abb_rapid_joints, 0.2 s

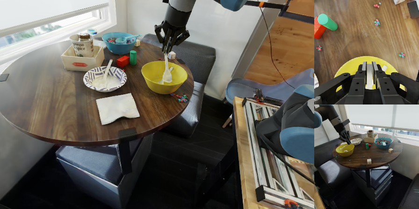R joints -198 -92 115 -127 -98 45, 508 -57 132, 19 -21 -96, -89 -46 -8, 9. Camera 379 510 357, 17 -73 -67, -94 -32 11
MoveAbsJ [-197.8,-92.3,115.3,-127.4,-97.7,44.7], vmax, fine, tool0;
g_MoveTo 8.9;

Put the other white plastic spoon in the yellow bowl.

MoveAbsJ [-198.5,-94.0,117.9,-129.0,-98.1,43.8], vmax, fine, tool0;
g_MoveTo 0.1;
